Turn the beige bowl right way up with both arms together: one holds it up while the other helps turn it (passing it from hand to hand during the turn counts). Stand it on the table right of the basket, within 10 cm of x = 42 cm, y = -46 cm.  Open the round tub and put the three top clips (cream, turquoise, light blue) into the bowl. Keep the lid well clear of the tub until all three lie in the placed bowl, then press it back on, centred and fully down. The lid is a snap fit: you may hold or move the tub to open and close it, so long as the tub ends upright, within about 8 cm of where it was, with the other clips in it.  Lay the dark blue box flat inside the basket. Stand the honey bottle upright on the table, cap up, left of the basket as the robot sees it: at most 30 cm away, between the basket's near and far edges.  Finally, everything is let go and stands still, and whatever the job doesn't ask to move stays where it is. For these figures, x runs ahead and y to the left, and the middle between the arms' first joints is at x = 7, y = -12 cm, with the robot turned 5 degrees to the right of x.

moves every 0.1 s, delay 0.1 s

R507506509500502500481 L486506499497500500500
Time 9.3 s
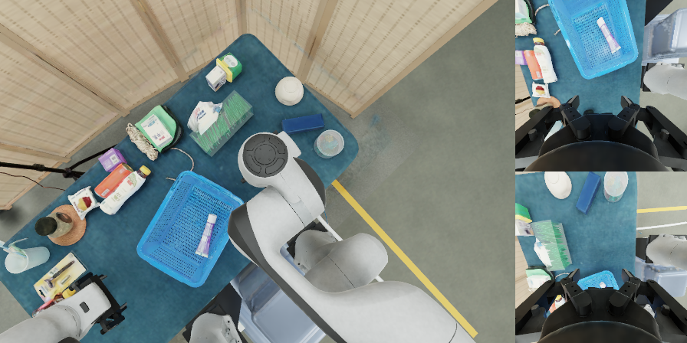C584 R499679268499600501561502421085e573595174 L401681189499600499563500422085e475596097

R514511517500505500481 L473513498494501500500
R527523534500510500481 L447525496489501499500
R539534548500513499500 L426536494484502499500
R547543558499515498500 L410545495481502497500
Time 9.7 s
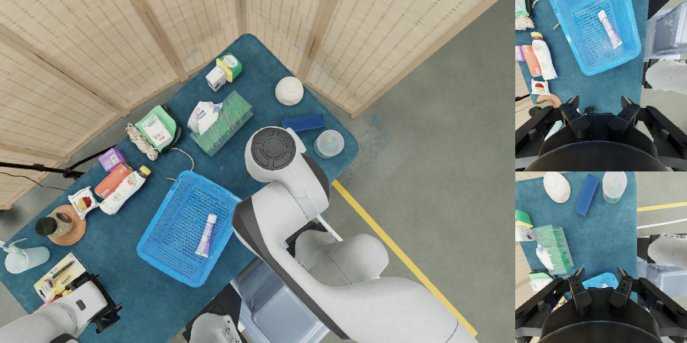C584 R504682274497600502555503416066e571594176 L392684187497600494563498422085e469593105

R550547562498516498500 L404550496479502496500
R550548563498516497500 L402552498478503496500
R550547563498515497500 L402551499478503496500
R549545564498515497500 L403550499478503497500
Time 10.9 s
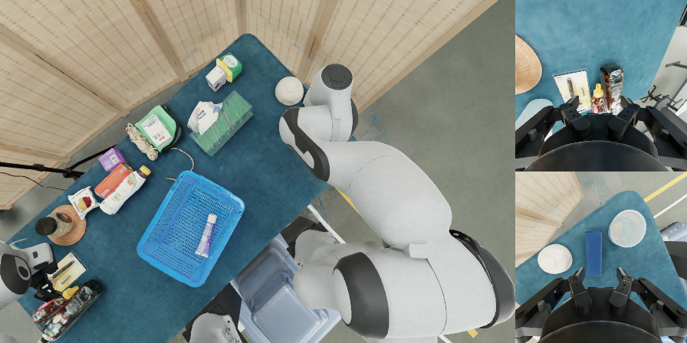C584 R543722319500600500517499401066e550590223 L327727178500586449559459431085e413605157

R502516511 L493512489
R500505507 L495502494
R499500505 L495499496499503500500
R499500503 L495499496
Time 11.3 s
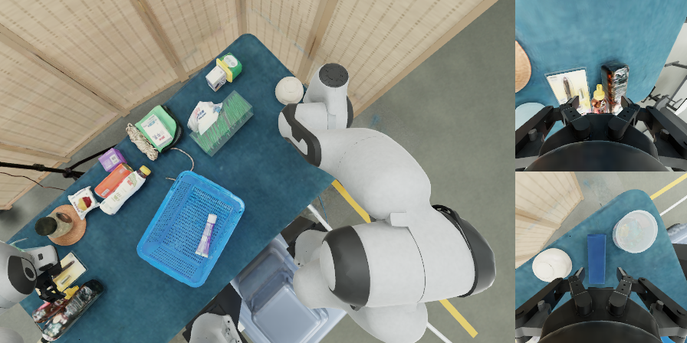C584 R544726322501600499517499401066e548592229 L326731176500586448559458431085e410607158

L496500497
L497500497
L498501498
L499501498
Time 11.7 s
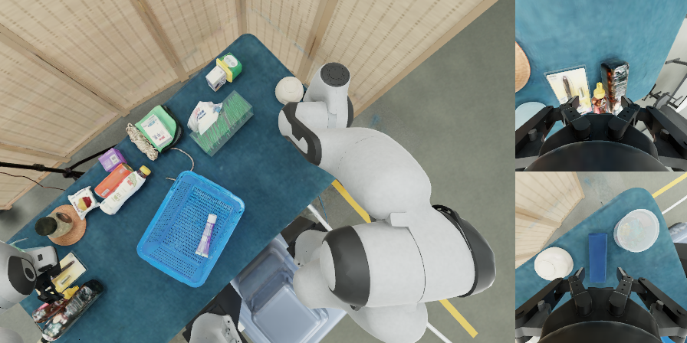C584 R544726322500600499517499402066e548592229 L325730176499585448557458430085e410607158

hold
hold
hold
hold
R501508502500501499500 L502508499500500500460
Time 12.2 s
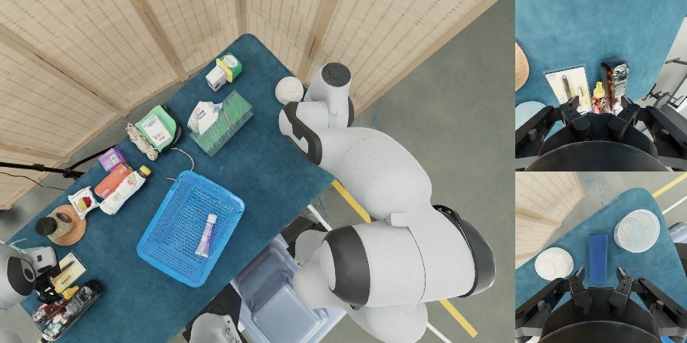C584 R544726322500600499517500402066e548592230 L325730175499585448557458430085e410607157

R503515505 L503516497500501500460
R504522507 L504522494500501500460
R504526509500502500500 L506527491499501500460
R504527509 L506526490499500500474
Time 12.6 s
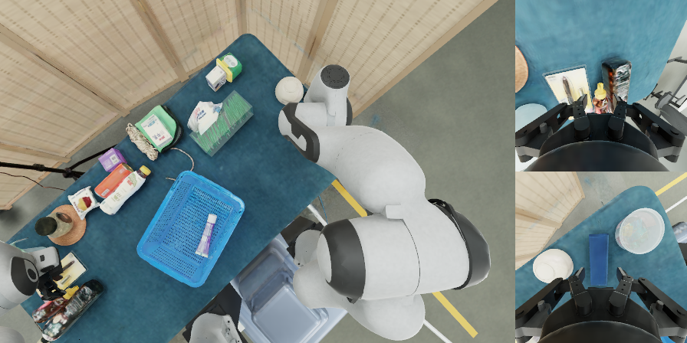C584 R545731323500600500516500401066e546594233 L325734175498585448556458429043e409608158

R503525509 L505523490499500500484
R501522508 L504519491
R499520506 L503516491
R497519505 L502515491
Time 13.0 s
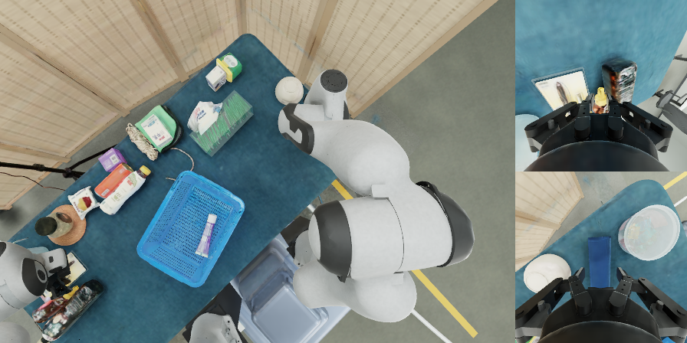C584 R547738324500600500515500401066e545596239 L326740172498585447555457428027e407610159

R496518504 L502515491
R495518504 L502515491
R495518504 L503516490
R495518504 L503516490500498502500
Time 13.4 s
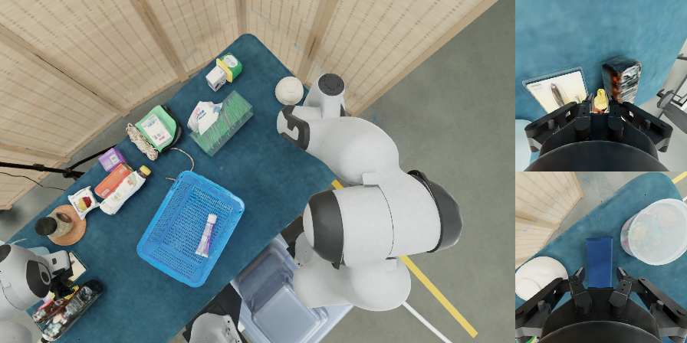C584 R547744324500600500515500401066e543599243 L326744170498585448554457428027e406611159

R495518504 L503516490500497502500
R495513504 L504513492500497502500
R495507504 L505510493499497501500
R495502504 L506508494
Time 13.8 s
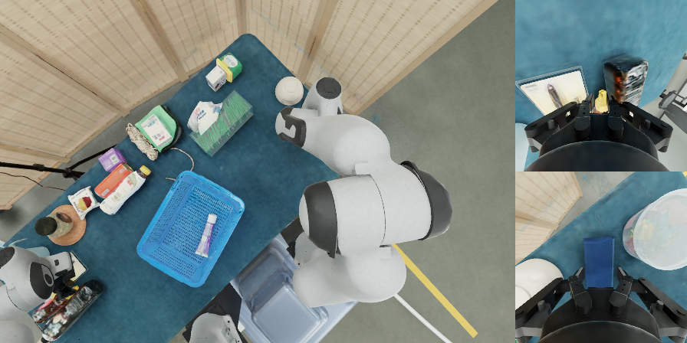C584 R547749324501600500515500401066e542601247 L325746169497586448555458428027e405612159

R495499504 L506507494
R494498504 L506506495
R494499503 L505506495
R495499502 L505505495
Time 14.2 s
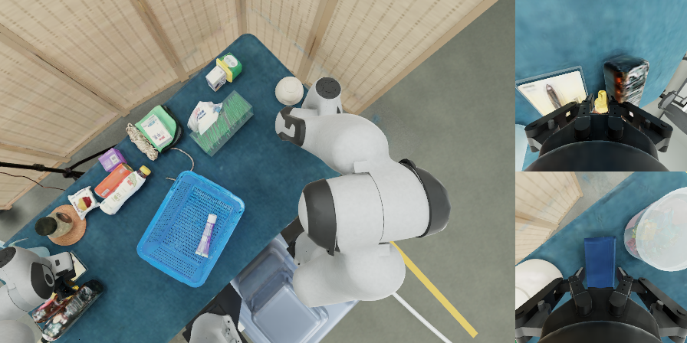C584 R547749325501600500515500401066e542602247 L325746168498585448555458428027e405612159

R497500501 L505505496
L504503497
L502501498
hold
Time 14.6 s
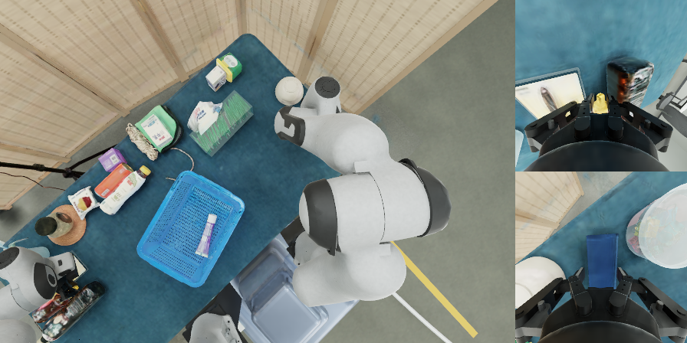C584 R546749325500600500515500401066e542602247 L327748167498585447557457429027e404613159

hold
L499498501
L499498501
R500500499499500500474 L499498501501500500473
R500500500499500500474 L499498501501500500473
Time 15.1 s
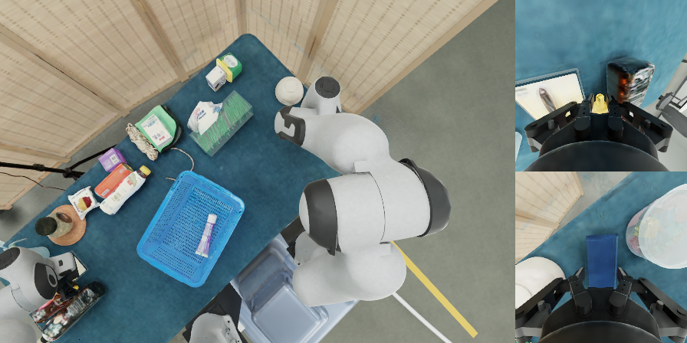C584 R546749325500600500515500401066e542602247 L327748167498585447557457430026e404613159

R500500500499500500475 L499498501501500500474
R500500501500500500489 L499498502501500500484
R500500500500500500489 L499498502501500500484
R500500500500500500489 L499498502501500500485
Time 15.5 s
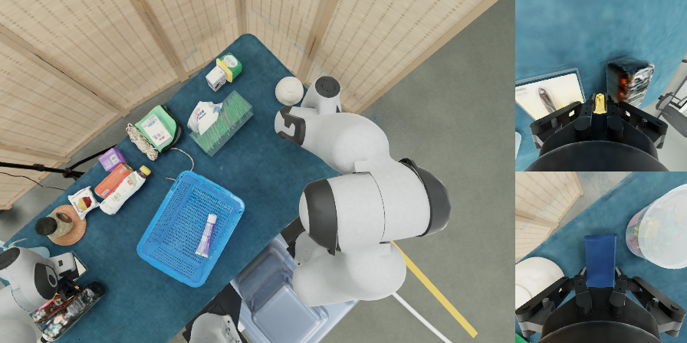C584 R546749325500600500515500401051e542602247 L327748167498585447557457430015e404613159

L499498502
L499498502
L499498502
L500498502
R500486500 L499489503
R500472500 L499481503
R500450500 L498471504
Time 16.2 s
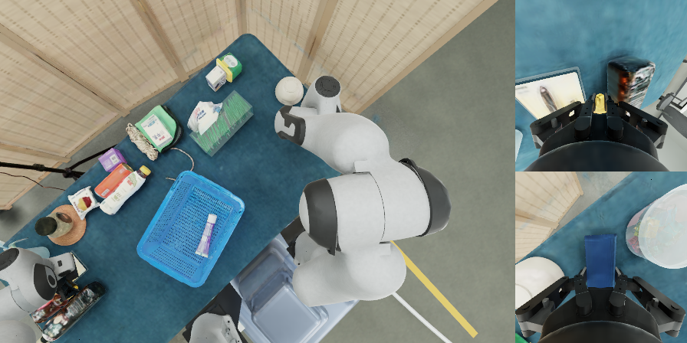C584 R545748326499600499515499401051e543601246 L326747167498585448557458429015e405612159

R501430498 L499463504
R501417494 L501452503
R500413490 L502445504
R490423479501499498490 L506442507
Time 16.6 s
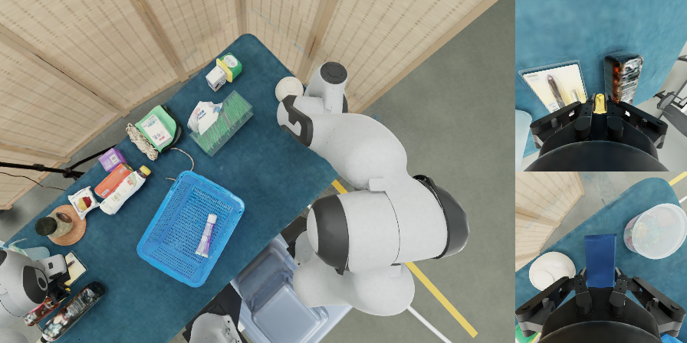C584 R545730328498600499516499401051e545596237 L324736168496585448557459429015e409608156

R481436469501497497490 L509442510
R463458453501492497490 L515451515507499489490
R448476438501488497490 L519460518514499481490
R437489426502485497490 L523465521521499472490
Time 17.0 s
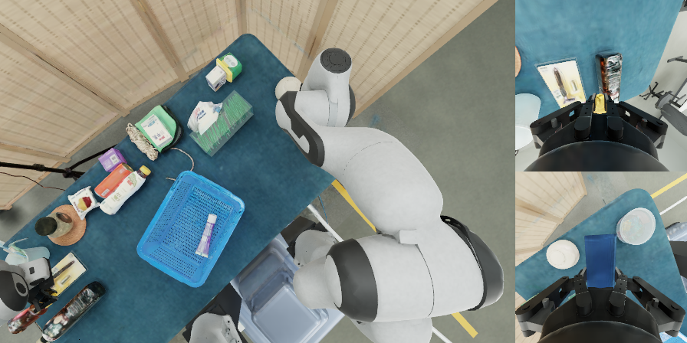C584 R537715323497600498522499402051e549590224 L326723170500587451556460427015e413602152

R433494421502484497490 L524468522526499468490
R434494421503484497490 L525469524529499465490
R437492424504484498490 L526470528530499464490
R439491427505484498490 L527470532531499464490
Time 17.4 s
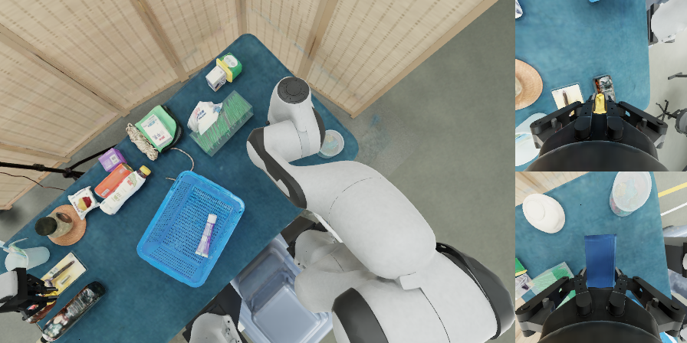C584 R513715302498600495539496408051e550588212 L334713175530592476545464418015e413601147

R439491429505484498490 L526472535531499463490
R439492430505485499490 L524475536532500463490
R438493431505485500490 L523477536532500463490
R437494432504485501490 L524480533532500463490
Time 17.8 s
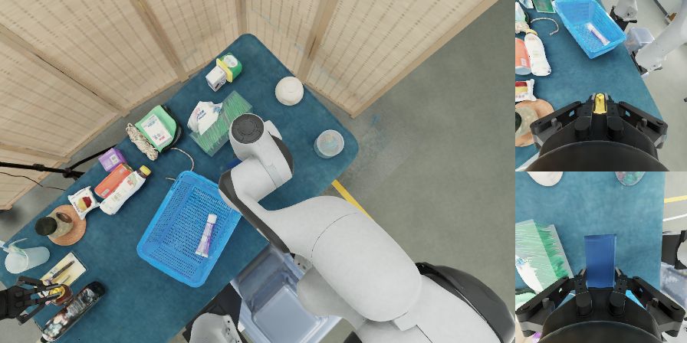C584 R488714279501600497558497419051e550587204 L346702183565575508535479409015e406605143

R436494432503486501490 L526481530533500462490
R435494434503486501490 L526485525529500467490
R434493436503486502490 L525488520525500472490
R431494438502486502490 L531492515517501481490
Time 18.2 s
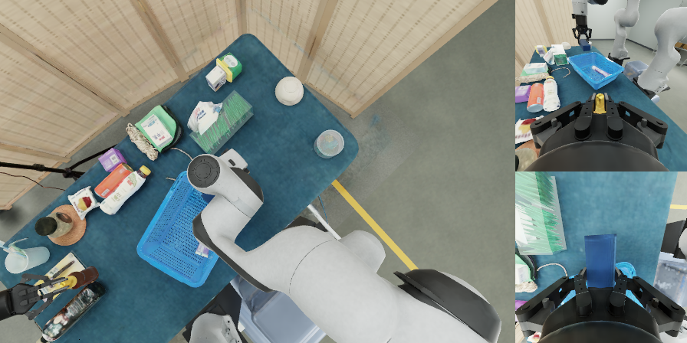C584 R467712258501600499572498431051e548587201 L354699189585545526532494405015e397611141

R429497440501486501490 L538493511511501489490
R428500442501486500490 L549497505507501494490
R427503443500487500490 L558500500505500496490
R440513455500490499490 L565504495503499497490
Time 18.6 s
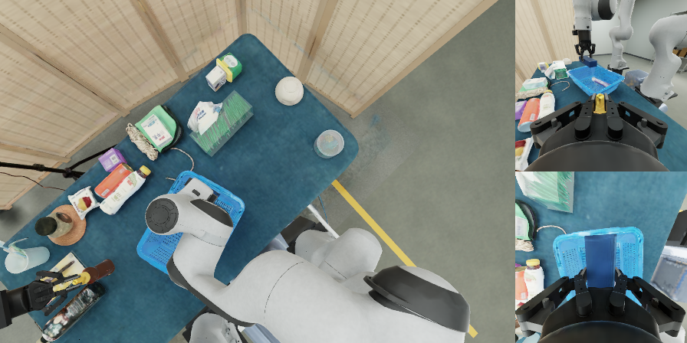C584 R445711238499600499583500445051e541588202 L364702189589536527530499405015e397611140

R454522468501493499490 L568507492502499498490
R474531487502496498490 L570510491
R488536501503499499490 L570511490
R495527508504500500490 L562509492
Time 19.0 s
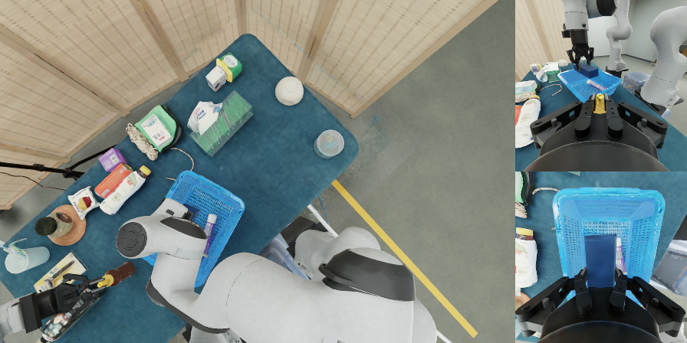C584 R434716227500600496587498451051e532590207 L379706185589535528531498405015e404605138

R498515509505501500490 L553506494
R499504510505501501490 L535501498
R499497510506502501490 L520496502
R499496510506501502490 L510494505
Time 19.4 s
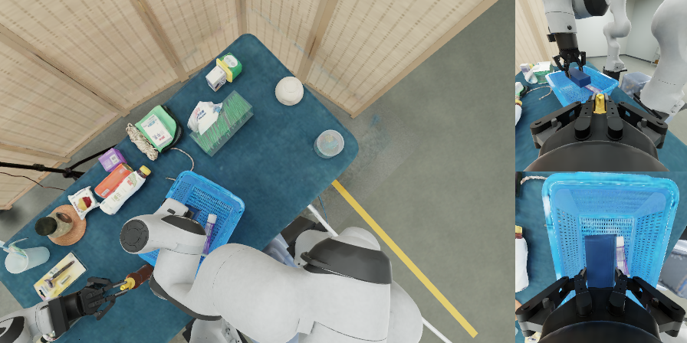C584 R433722227501600495587496452051e527592210 L394710182589535528531498405015e411600137

R500497510506501501490 L505493506
R502497508505501501490 L504494507
R503498506503501501490 L505494506
R503498503 L505494506
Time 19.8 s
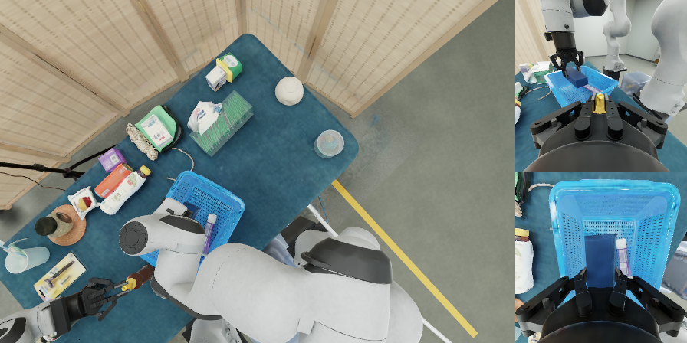C584 R432722229501600499587499450051e527592210 L394710182589535528530499405015e412599137

R503498501 L504495505
R504499499 L503495503
R504499498 L501496500
R504499498 L500497499
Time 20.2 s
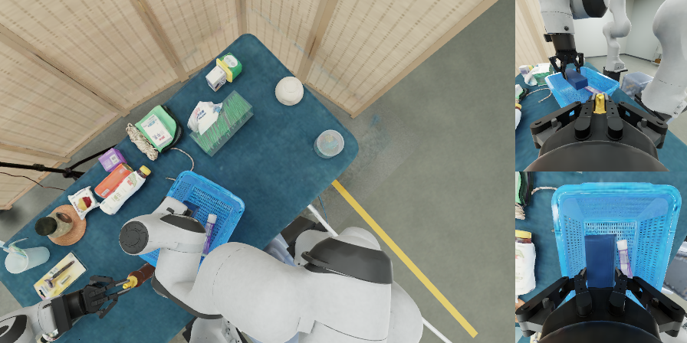C584 R433722230500600499587499450051e527591210 L395709183589535528530500405015e413599138

R503498499
R501499499
hold
hold
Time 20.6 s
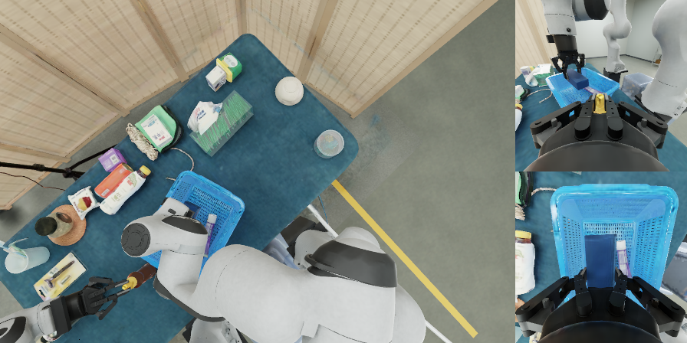C584 R433721230500600500587500450051e528591209 L395708183589534529531500405015e413599137

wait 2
R499513500 L500506500
R499526500 L500511500
R499540500 L500515500
R498551499 L499519500
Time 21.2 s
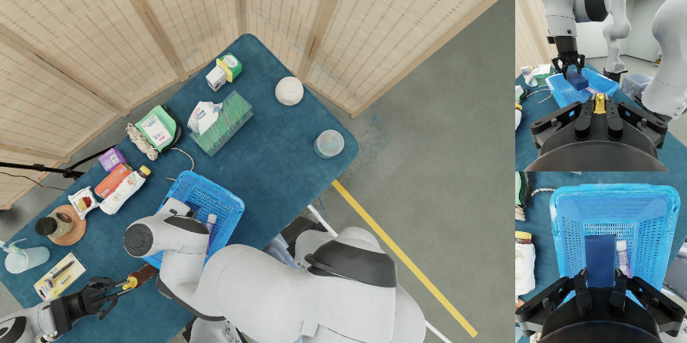C584 R434723230499600501587501450051e527592210 L395708183590534529531500405015e413599137

R496558498 L498521501
R495560498 L497520501
R494552499 L497519501
R493544500 L497517501
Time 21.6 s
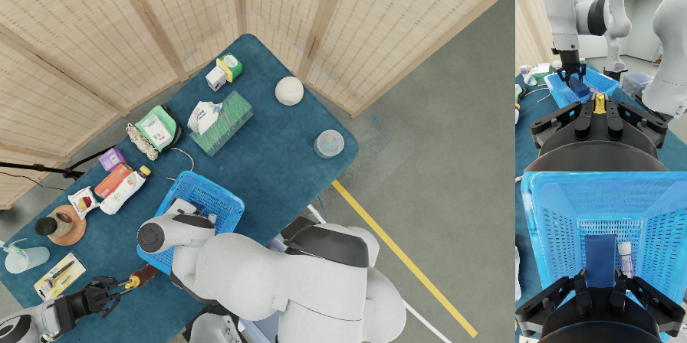C584 R435739229499600501587501450051e519595215 L396711183590534529531500405015e411600138

R492532500 L496516501
R491524501 L496516501
R490515501 L496514502
R490510501 L496512502
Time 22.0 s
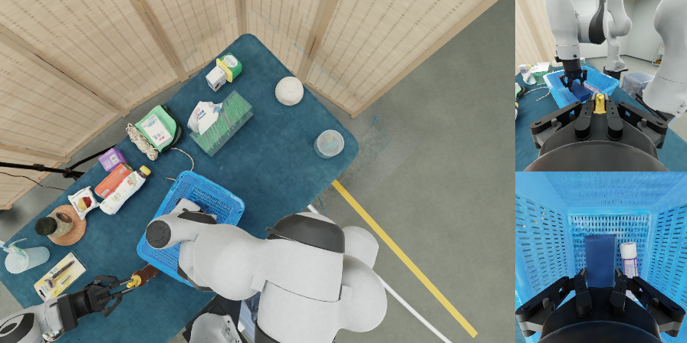C584 R436746229500600500587500450051e513599218 L396713183590534529531500405015e410601138

R490508502 L496511502
R491507502 L496510502
R492508502500500499515 L495509501500500501535
R493508501500500499515 L496508501500500501535
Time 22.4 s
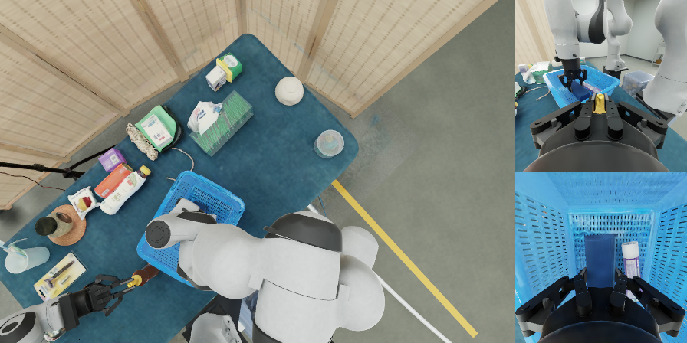C584 R435746229499600500587501450051e512600219 L396715183589534529531500405015e409601139

R495507500499500499515 L497505501500500500535
R497505500499500499508 L496504501500500500525
R500502500 L496503501500500500512
L497503501
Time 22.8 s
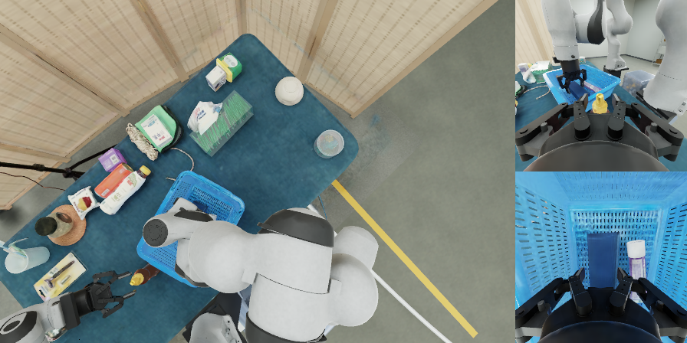C584 R433749230500600500587500450066e510601220 L395716183589534529531500405050e409602139

R503498500 L499502500
R503497500
R503497500
R503497500
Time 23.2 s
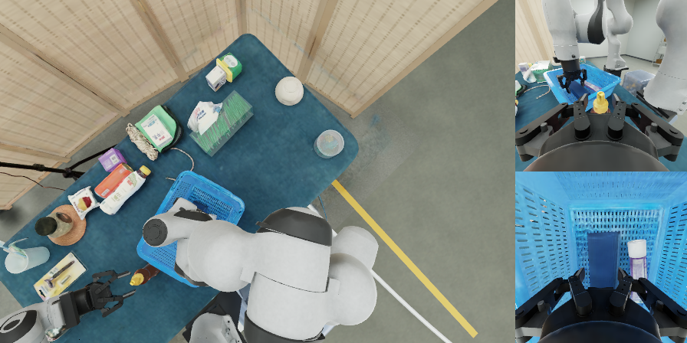C584 R433749229500600500587500450066e510601220 L395716183590534529531500405050e408602139

R503497500
R502497500
R502483500 L498490499
R502469500 L496481498
R501450500 L493472497
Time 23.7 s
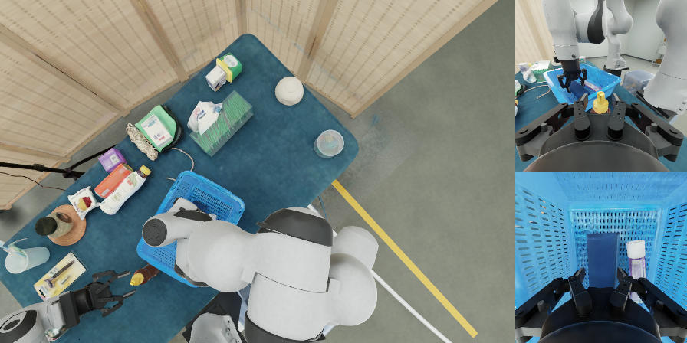C584 R433748230501600500587499450066e511600219 L395716183590534529531500405050e408602139

R501435499 L493464496
R503428499 L492459497
R505427499 L492457499
R515438511499506501500 L492456506
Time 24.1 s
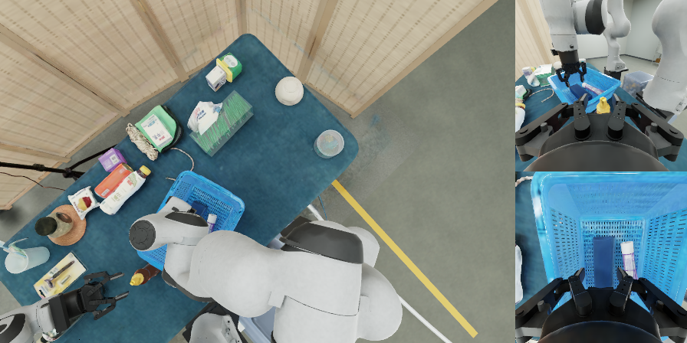C584 R433731231501600501587499450066e520595214 L392709184590534529530502405050e410601138

R524451522499512501500 L491456512
R541470544498523501500 L492458517
R555485562498531502500 L493461519
R566494575498537502500 L497472514
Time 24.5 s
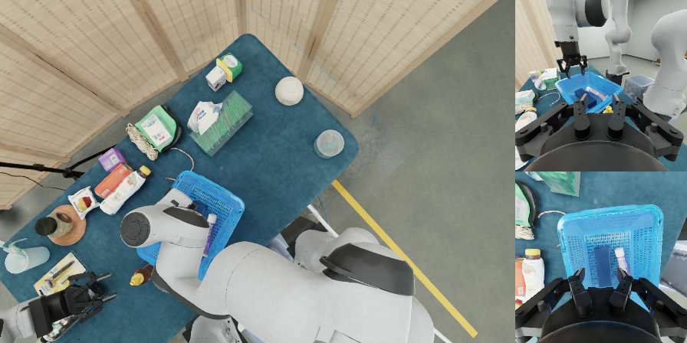C584 R439716240502600502579500439066e533590208 L388698188589534530531502405050e414598137

R570497578498540502500 L501482507
R568496576498541502500 L503490502
R565494573499541503500 L504492499
R562493571499541503500 L504493499
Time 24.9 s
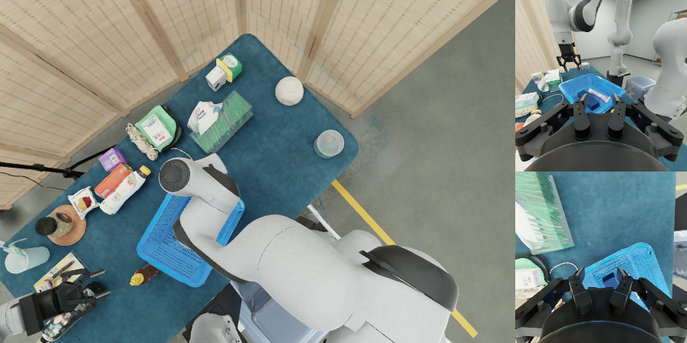C584 R460715267502600501549500413066e540588209 L387694191589535529530502405050e415598138

R561493571499541503500 L504493499
R560493572499541502500 L504493499
R559492575499541502500 L503494499
R557493578499541501500 L502496499
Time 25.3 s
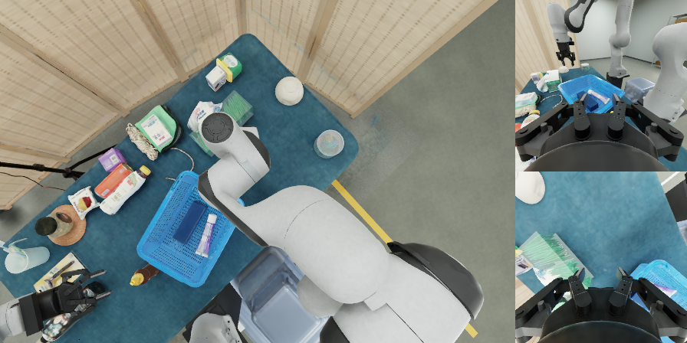C584 R481713291501600500509500400066e543588212 L388693191590534529531500405050e415598138

R555496582499541501500 L501498499
R553500585499540500500
R553503587499540500500
R551507588498540500500 L502501499
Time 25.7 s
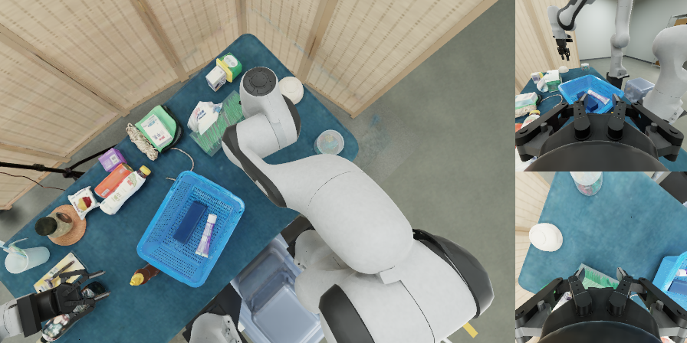C584 R502708314500600501467501406066e545589218 L388692191589534529531500405050e416597137

R550510588498540500500 L502501499
R546519583498533500500
R541527579498526501500
R534541571498516502500
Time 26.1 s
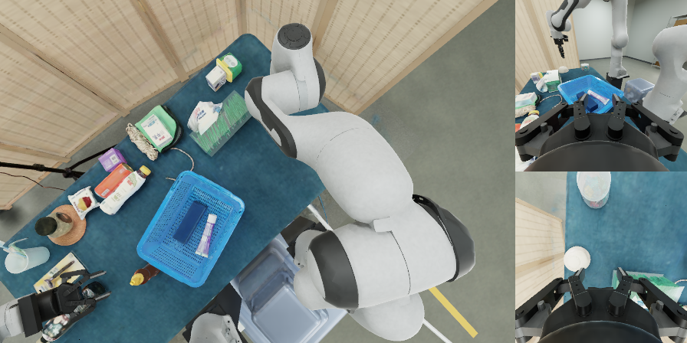C584 R521709338502600501435502424066e543594233 L388692190590534529531500405050e416597137

R530551565498509502500
R521549553499504502500
R514543544
R504528530
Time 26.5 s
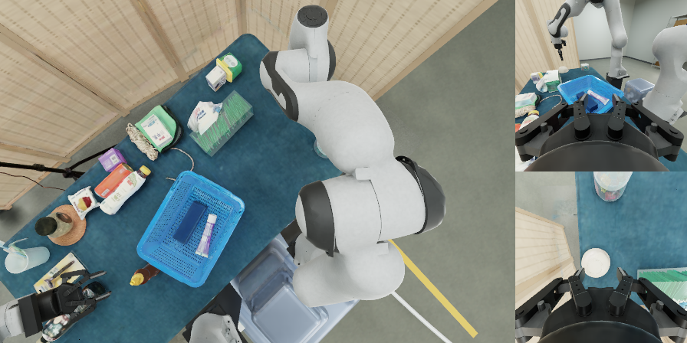C584 R534722355503600498426501432066e541603249 L388692190590534529531500405050e416597137

R497515520501499503500
R493506513502499504500
R492503509502499504500
R493503507502499504500
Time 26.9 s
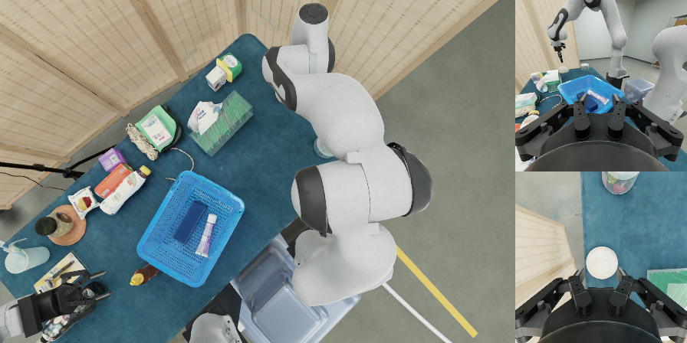C584 R535724359503600498426501432066e540607254 L388692190590534529531500405050e416597137

R494505505501499503500
R495505505
R497505505
R498505504
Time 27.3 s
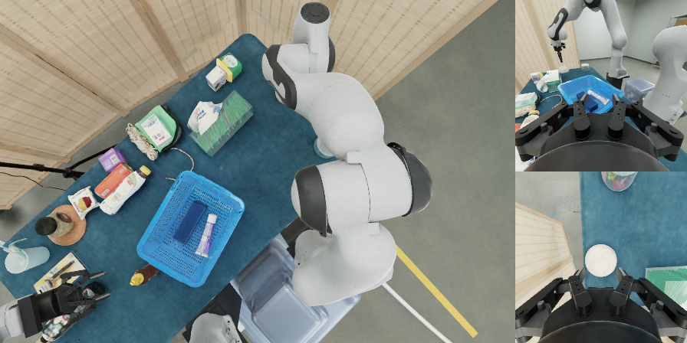C584 R533724360501600499427500432066e540607254 L388692190590534529531500405050e416597137

R499504503
R499502502
hold
hold
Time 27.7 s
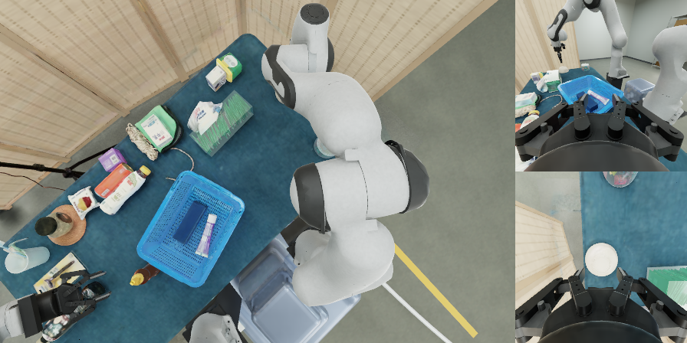C584 R533726361500600499427500432066e539608255 L388692190590534529531500405050e416597137

R500498499
R501499499
R501499498
R501499498
R501499498
R501499498
R501499498
R500499498
R500499498
R500499498
R500499498
R500499498
R500509498500500501493
R499519497500501501493
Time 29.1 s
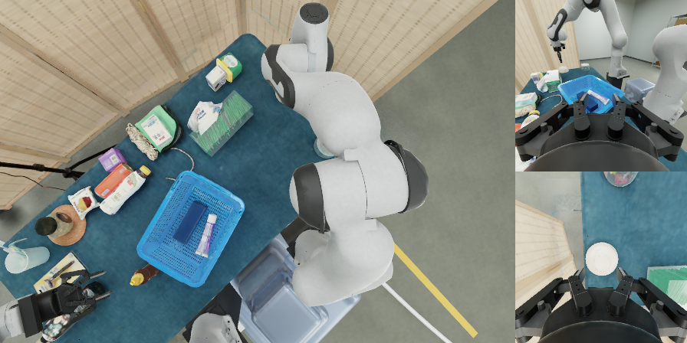C584 R533726361500600500427500432066e539609256 L388692190589534529531500405050e416597137

R500527498500500500493
R500532500
R499532502
R498530503
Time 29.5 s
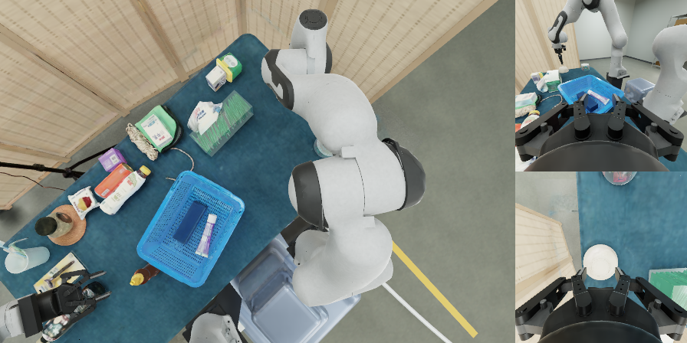C584 R533731359500600499426499432059e539610257 L388692190589534529531500405050e416597137

R498523504
R497517504
R497513504
R497511505
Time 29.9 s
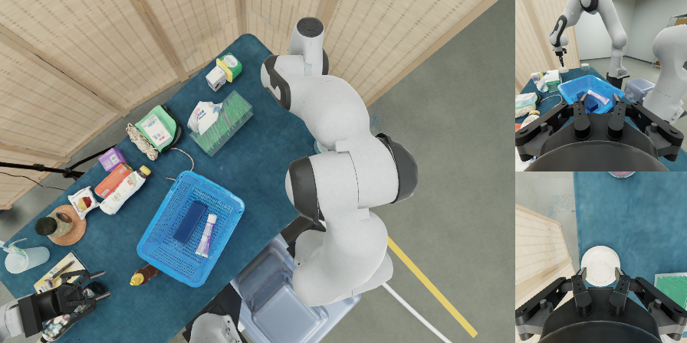C584 R534737359501600498426500432059e538612259 L388692190589534529531500405050e416597137

R497509504
R497507504
R497506504
R497506504
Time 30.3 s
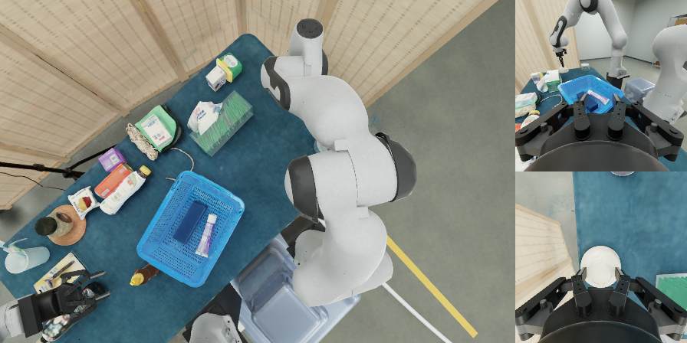C584 R534738359501600498426500432059e538613260 L388692190589534529531500405050e416597137

R497506504
R497506504
R497505503
R498504503
R499502502
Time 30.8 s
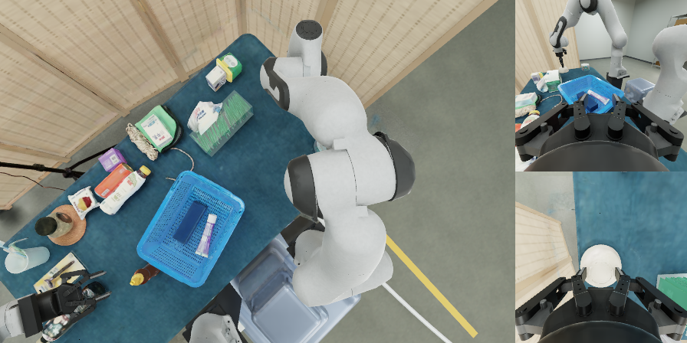C584 R533740360501600500427500432059e538613260 L388692190589534529531500405050e416597137

hold
R501499502
R501498502
R500498502
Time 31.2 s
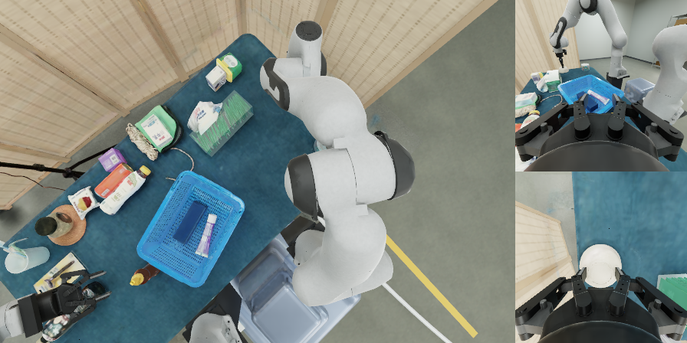C584 R533740360500600500427500432059e538614260 L388692190589534529531500405050e416597137

hold
hold
hold
hold
